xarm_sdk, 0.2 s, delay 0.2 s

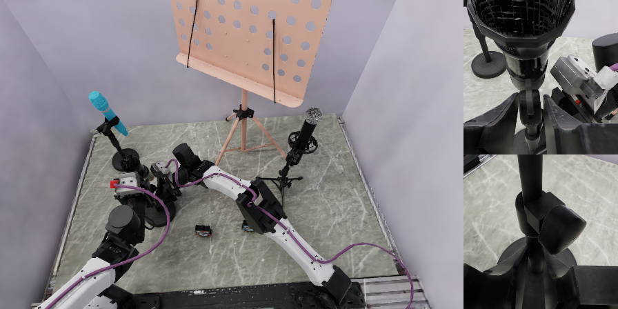R 322 232 76, -55 83 -13, 83 55 -4, 16. L 325 241 216, 99 9 -5, 9 -100 3, 26. Camera -84 -25 924, 57 -2 -82, -6 -100 -2
right.set_servo_cartesian([321.6, 231.6, 75.9, -162.7, -82.2, 106.2])
right.set_gripper_position(154)
left.set_servo_cartesian([324.7, 240.9, 215.8, 145.0, -86.7, 40.1])
left.set_gripper_position(259)

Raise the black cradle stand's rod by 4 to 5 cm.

right.set_servo_cartesian([325.2, 233.0, 80.8, -161.8, -81.7, 104.3])
right.set_gripper_position(489)
left.set_servo_cartesian([318.9, 239.4, 186.0, 188.9, -82.7, -4.9])
left.set_gripper_position(510)
